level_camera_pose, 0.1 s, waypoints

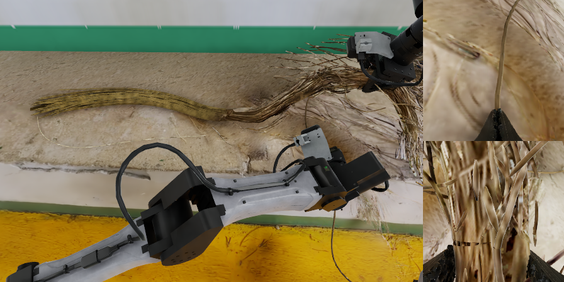R 329 502 485, -30 94 16, 14 -12 98, 51. L 223 632 367, 12 58 80, 90 -41 16, 2. Camera 646, -4 83 55, 100 5 0
R582625371470594516514488598051 L556658342512558580590459516002

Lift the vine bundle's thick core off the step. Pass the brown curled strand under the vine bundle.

R582625371470594516514488598015 L556657341515561578590459514000
